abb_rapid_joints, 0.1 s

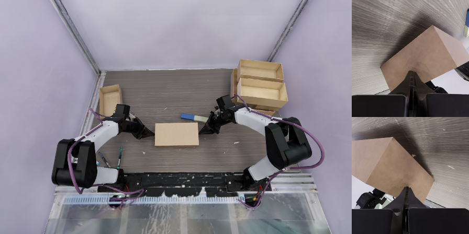R joints 19 92 50 -29 -32 53, 243 -97 63, 8 60 -80, -45 -69 -57, 0. L joints -7 80 38 -26 32 -56, 239 159 62, 25 -57 -78, 60 -54 59, 0. Camera -113 16 856, 49 2 -87, 0 -100 -3
T_ROB_R: MoveAbsJ [18.9,91.8,50.0,-29.1,-32.0,53.0], vmax, fine, tool0;
T_ROB_R: g_MoveTo 0.0;
T_ROB_L: MoveAbsJ [-6.7,80.2,37.8,-25.6,32.2,-56.4], vmax, fine, tool0;
T_ROB_L: g_MoveTo 0.0;

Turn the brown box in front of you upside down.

T_ROB_R: MoveAbsJ [17.9,94.0,47.8,-23.8,-36.1,50.4], vmax, fine, tool0;
T_ROB_L: MoveAbsJ [-5.3,83.9,37.5,-23.3,38.7,-51.8], vmax, fine, tool0;
